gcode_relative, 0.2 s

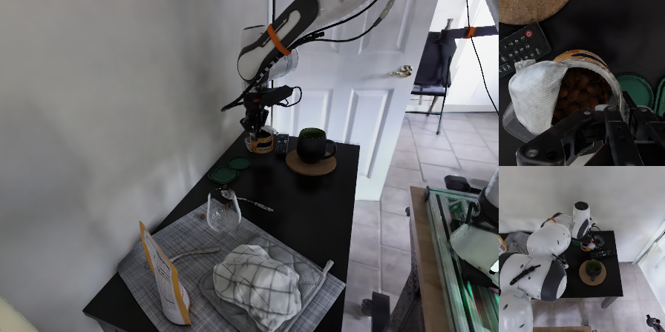R 637 -228 109, 0 1 -100, 27 96 1, 10. Camera 313 567 545, 34 -77 -54, -92 -38 -3

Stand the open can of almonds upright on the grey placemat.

G91 G1 X-0.3 Y0.3 Z0.3 A0.0 B0.0 C0.0 S0.2
